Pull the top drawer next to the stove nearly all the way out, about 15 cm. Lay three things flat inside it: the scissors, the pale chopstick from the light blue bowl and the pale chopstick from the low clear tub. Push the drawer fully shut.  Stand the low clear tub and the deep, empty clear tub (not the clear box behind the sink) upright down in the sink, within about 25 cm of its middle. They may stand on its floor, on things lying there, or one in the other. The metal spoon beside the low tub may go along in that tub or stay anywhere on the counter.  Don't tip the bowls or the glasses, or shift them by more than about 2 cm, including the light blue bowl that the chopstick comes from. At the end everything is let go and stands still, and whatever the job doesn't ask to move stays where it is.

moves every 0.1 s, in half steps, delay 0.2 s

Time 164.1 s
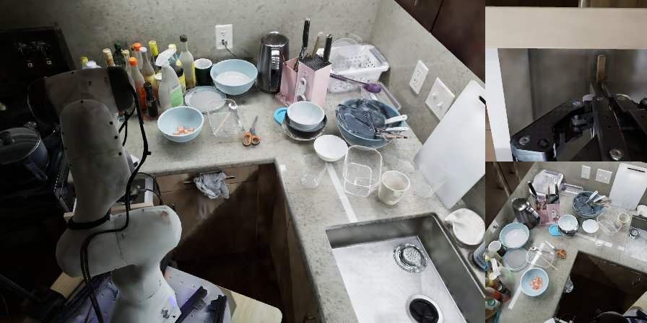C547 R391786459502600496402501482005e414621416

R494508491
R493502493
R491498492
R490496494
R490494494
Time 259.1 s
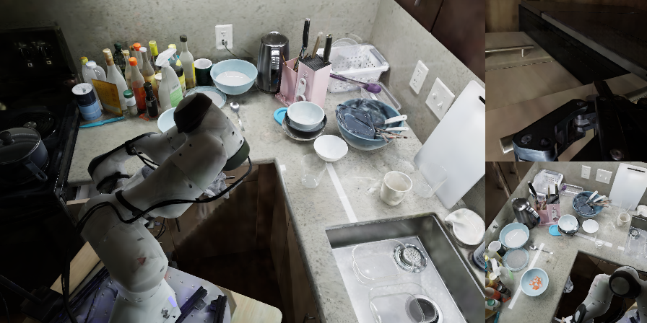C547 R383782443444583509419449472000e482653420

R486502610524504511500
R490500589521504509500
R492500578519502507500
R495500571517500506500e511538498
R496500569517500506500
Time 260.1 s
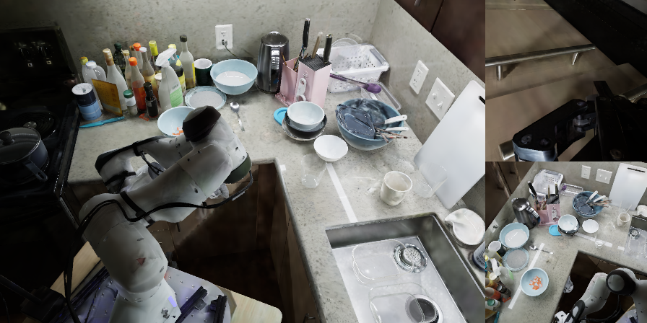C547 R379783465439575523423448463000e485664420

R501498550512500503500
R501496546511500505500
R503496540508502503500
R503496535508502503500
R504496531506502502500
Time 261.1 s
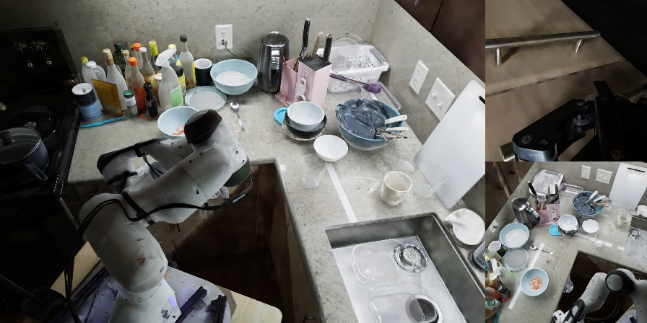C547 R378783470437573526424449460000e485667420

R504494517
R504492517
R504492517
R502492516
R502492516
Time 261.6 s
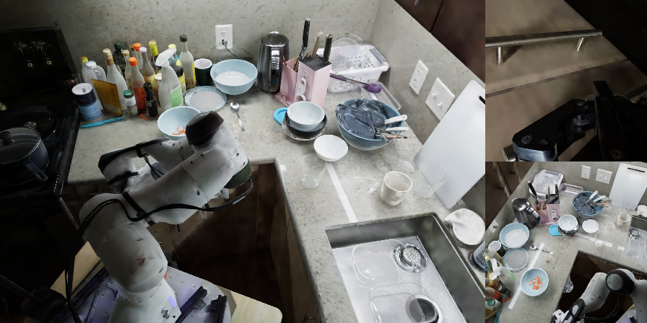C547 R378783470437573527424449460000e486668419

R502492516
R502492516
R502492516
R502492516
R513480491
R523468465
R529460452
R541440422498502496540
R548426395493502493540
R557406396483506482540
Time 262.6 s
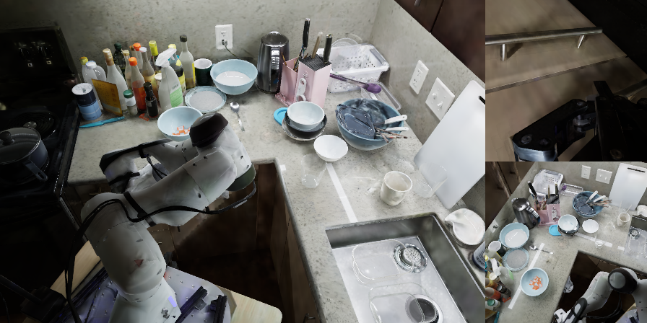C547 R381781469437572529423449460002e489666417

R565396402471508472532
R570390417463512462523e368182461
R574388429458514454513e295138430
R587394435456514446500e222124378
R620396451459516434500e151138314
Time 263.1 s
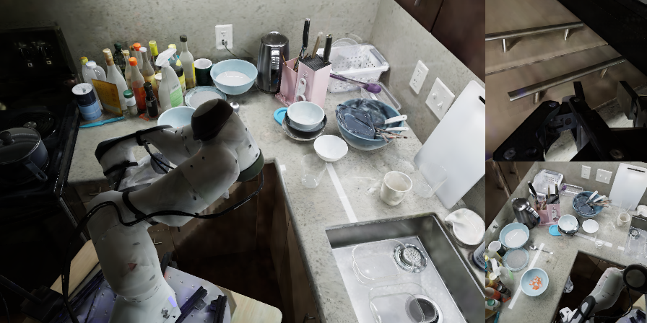C547 R385762462439575527421447470043e490647409

R629422469470516436500e187208325
R644408476471520431500e100242260
R634428479477518435500e143304285
R641408488477522433500e062366235
R623410505488520440500e117410264
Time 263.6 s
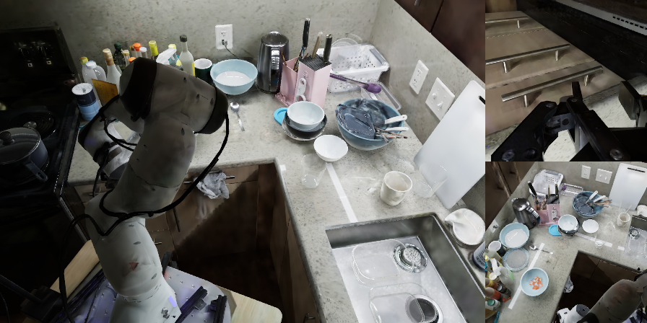C547 R387749455448585510415450482044e464609397

R627386510486524436500e118462250
R619412503488522440500e178492291
R631404496484526435500e204528303
R616426496491524444500
R598448496497520453500
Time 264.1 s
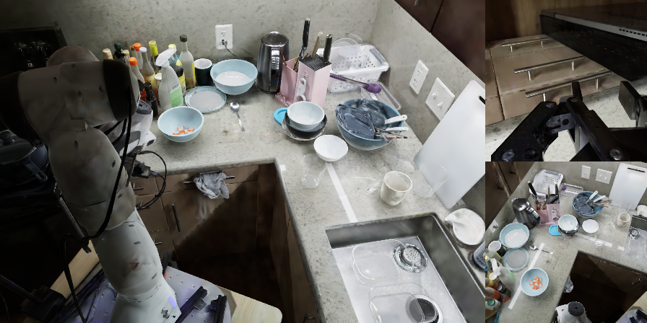C547 R395737454461592500408461490044e427593375

R565474487499518468500
R543494480497516482500
R532502480497514491500
R527506480496514495500
R521506482495510497500
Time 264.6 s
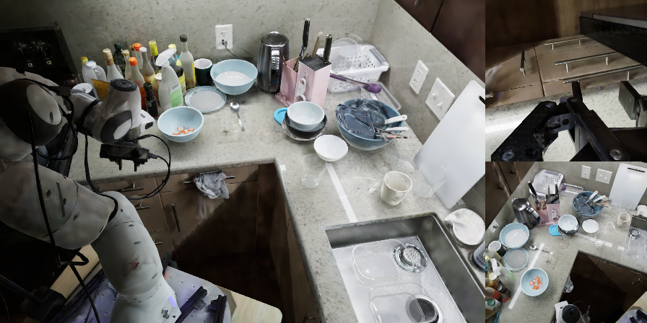C547 R405728456481598501402481495044e403597359

R512504489497506498500
R503500495
hold
hold
hold
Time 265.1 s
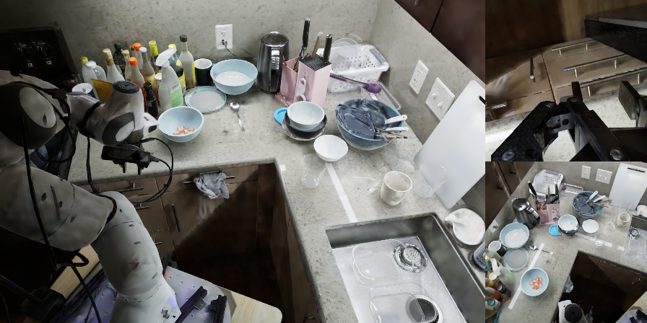C547 R408729454483598500402483501044e401598357

hold
hold
hold
hold
hold
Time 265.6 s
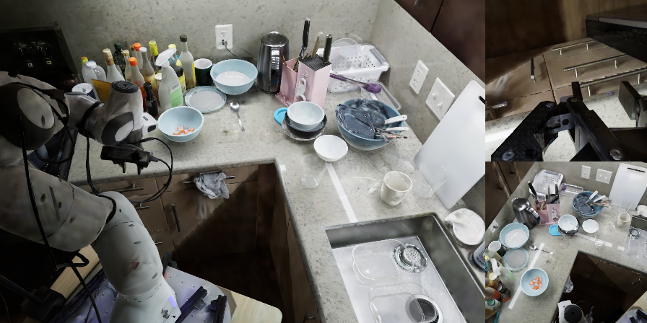C547 R408729454483599500401483501044e401598357

hold
hold
hold
hold
hold
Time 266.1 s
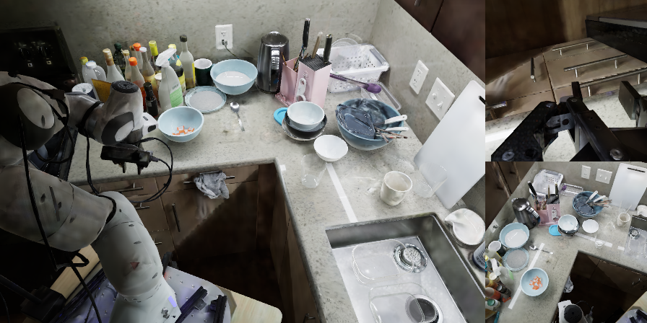C547 R408729454483599500401483501044e401598357

hold
hold
hold
hold
hold
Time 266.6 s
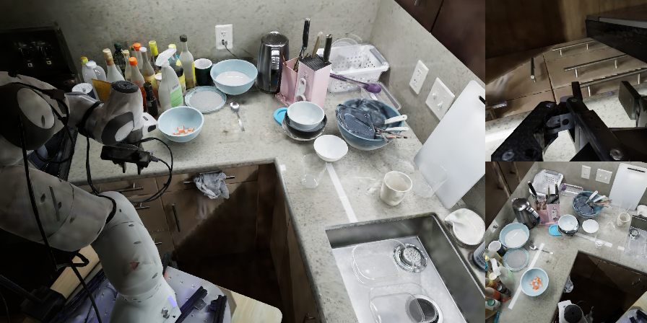C547 R408729454483599500401483501044e401598357

done
